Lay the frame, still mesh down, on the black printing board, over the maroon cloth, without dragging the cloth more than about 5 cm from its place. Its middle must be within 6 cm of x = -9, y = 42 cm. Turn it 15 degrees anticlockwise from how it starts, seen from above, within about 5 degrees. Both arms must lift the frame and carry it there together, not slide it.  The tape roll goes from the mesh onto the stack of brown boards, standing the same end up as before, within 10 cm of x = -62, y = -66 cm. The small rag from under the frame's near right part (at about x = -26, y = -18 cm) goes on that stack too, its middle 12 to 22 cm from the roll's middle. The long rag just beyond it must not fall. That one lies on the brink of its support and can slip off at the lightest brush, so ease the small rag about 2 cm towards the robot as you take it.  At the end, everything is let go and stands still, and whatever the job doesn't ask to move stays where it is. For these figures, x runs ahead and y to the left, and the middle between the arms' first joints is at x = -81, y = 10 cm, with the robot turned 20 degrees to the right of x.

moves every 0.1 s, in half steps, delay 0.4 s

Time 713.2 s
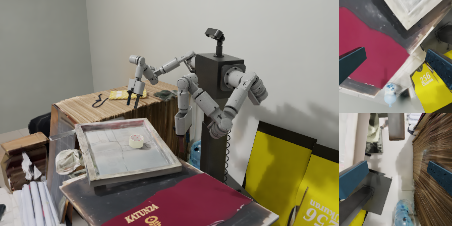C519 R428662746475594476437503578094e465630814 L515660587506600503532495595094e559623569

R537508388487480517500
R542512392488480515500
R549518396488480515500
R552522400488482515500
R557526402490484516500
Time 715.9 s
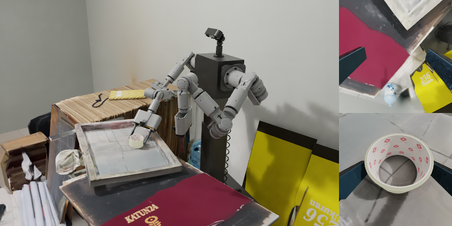C519 R446686657461567437410486541094e490644775 L515660587506600503532495595094e559623569

R500500500500500500473
hold
hold
hold
hold
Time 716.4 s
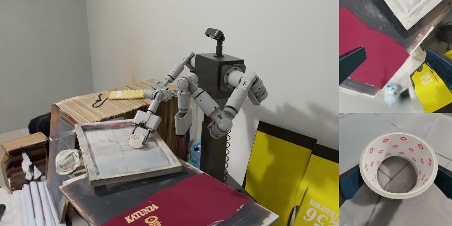C519 R446687656461566436410486541084e489643774 L515660587506600503532495595094e559623569

R500480500
R499462502
R495434509
R490408516
R477408539
R468414563499498497490
R454444590e443484575
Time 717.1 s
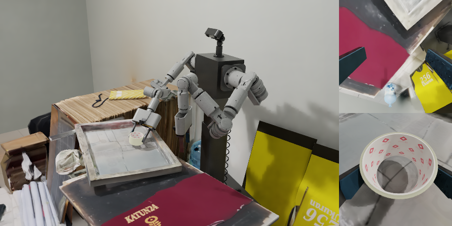C519 R446681657461567437410486541084e487641775 L515660587506600503532495595094e559623569

R447470609499500496490
R444488618498500495490
R444494618498498495490
R443498620498500495490
R446496619498500495490
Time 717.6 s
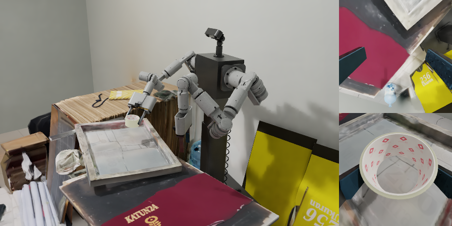C519 R438660672462566435409488540084e476635786 L515660587506600503532495595094e559623569

R447498617500498494490
R445498621498500493490
R452498621
R453502623499500497490
R460502622498500495490
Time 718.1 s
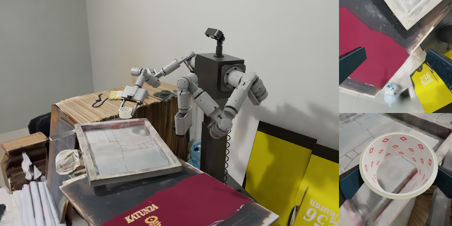C519 R423658704467567433408493539084e469636815 L515660587506600503532495595094e559623569

R461504624498500495490e522496580
R466506628e527496578
R474508625499500496490
R479512627499500496490
R484516631499502496490
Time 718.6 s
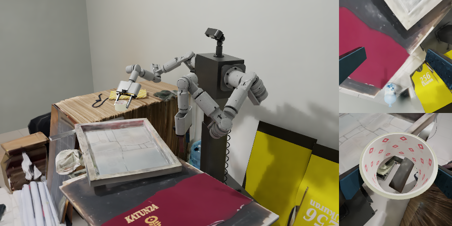C519 R411657736470567432407497537084e471633841 L515660587506600503532495595094e559623569

R492518627
R496518626499500497490
R505522625
R511526626
R517528628
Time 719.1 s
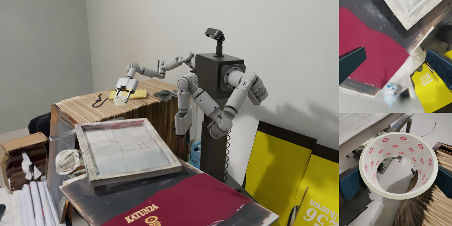C519 R405660770473567431407500537084e480630862 L515660587506600503532495595094e559623569

R522532625
R522530625e547472547
R522530625e539474538
R522534619
R522532615
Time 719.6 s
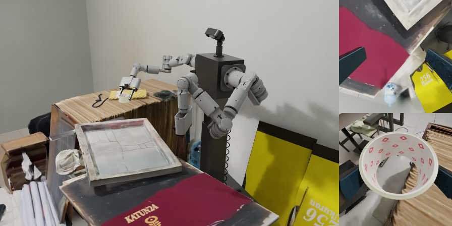C519 R408666804474567430407501536084e492623880 L515660587506600503532495595094e559623569

R517546587
R510554559
R503554533
R501548515
R500538506
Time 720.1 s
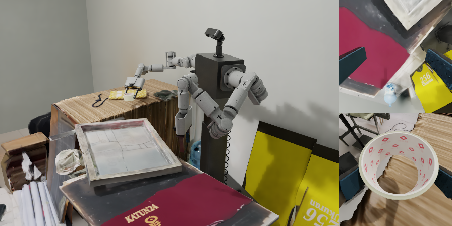C519 R413674835474567431407501536084e501618888 L515660587506600503532495595094e559623569

R500528500
R498514499501500498514
R500502500501500498511
R500498500500500500507
hold
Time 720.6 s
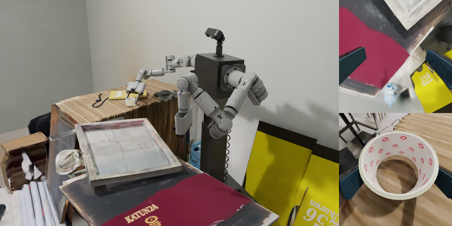C519 R414687842474567431407502537084e501625885 L515660587506600503532495595094e559623569

hold
hold
R501482503 L488502498501496504500
R501462504 L477506494501494509500
R502436505498502499500 L457510489501490515500e518484479
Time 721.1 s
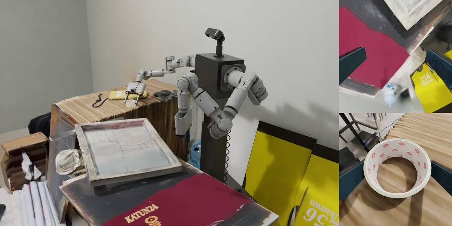C519 R414688842475568431407502536095e500625885 L515660587506600503532495595094e560623569

R506418502497502497500 L441514487501484520500e521486478
R518450457492512480500 L428520482500480523500
R527484408487522465500 L418522479500478528500
R532500384483524460500 L416522480502480529500
R533514380482526457500 L416522480500480528500
R535516374482526457500e496524488 L416524480500478528500
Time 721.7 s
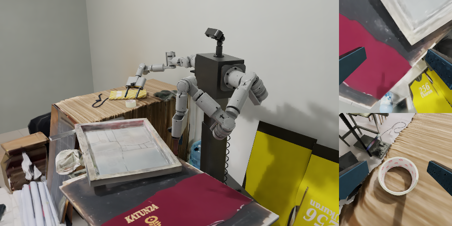C519 R414673841474566429408507540095e501616889 L504663585492600504524498597094e562623567

R529510374481528459500e496556477 L416526480502478529500
R525508373478526460500 L418526480502478529500
R527510374479526458500 L418524480501478526500
R529510374481528459500 L418526480501480526500
R534512372480526461500 L416526480502480529500
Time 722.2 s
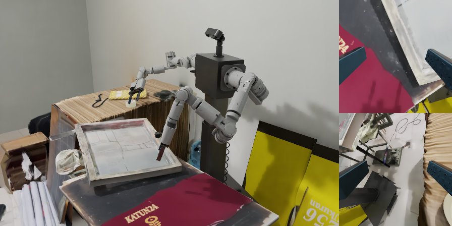C519 R424675810482563425434549556095e502618889 L481668579465594501503501600094e565631569

R537510375483522466500 L418526480502478529500
R541512377486520469500 L418526480500478528500
R544510386490514479500 L417528482500480528500
R550512393493508485500 L418528480500480528500
R548510403495504492500e498548454 L430528483502482524500
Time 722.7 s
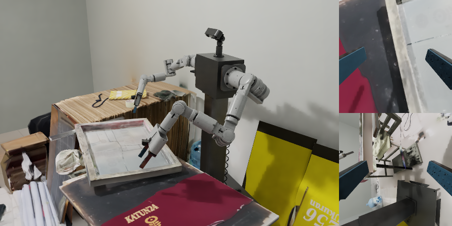C519 R432679776485555418476579557095e500633880 L458675574442581493483497598094e565641577

R551510406497502497500e498548452 L437524485501484522500
R540508432 L455518490501488515500
R527502455 L470510495501492509500
R514502480 L487504495
R502500494
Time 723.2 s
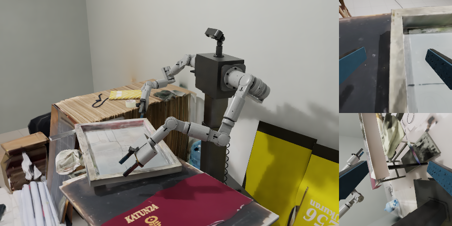C519 R445682747485551416496585552095e499644869 L437682568426564481466489593094e562650588

hold
hold
hold
hold
R508500484500500500491 L482510496500500500471
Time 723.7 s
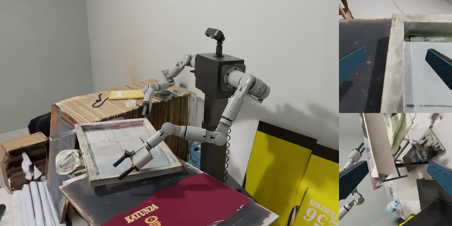C519 R450683738485551415496585552095e498649864 L432685567423560477462486591094e559652594

R516500468500500500491 L465520491500500500471
R519502454 L455528488500500500482
R517504447 L450530486499502502494
R516504450 L458530487
R513504458 L463522491
R508500477500500500460 L479510494500500500460
R502500494500500500460e494496500 L494498500500500500460
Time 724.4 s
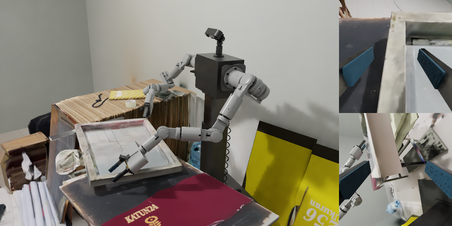C519 R453684731484551415496585552087e497652859 L424690564423560477461486591068e554648595

R498500499500500500460 L500498500500500500460
R500498500500500500460 L500500500500500500460
R500500500500500500460 L500500500500500500471
R500500500500500500460 L500500500500500500473
R500500500500500500460 L500500500500500500473
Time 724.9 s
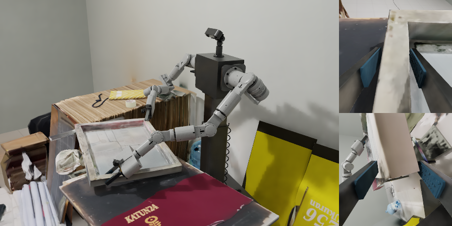C519 R455684724485551415496585552060e496655853 L418693563423560477462486591035e547641597

L500500500500500500473
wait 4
R499490497498500499490 L499484497
R498478495 L498470493499500497490
R499468485497500497490 L504456482497498497490
R496462475495498496490 L508442473496498499490
R506476455497496497490 L531462450496496499490
